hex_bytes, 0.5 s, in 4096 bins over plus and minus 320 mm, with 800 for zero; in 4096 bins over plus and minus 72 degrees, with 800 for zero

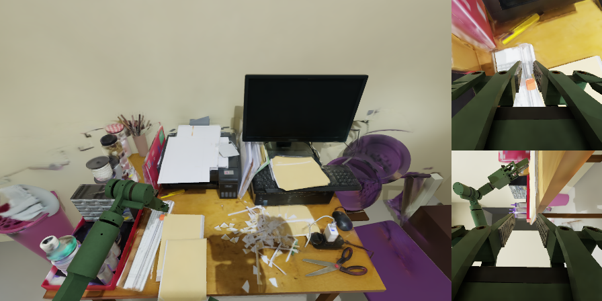R -42 773 212, -90 0 43, 0 100 0, 41. L -268 763 557, 13 88 45, 96 0 -29, 22. Base. Camera 802, 0 63 78, 100 0 0

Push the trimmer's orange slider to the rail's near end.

7F888682F80080080082276B8137CE8048057F4F73800800800
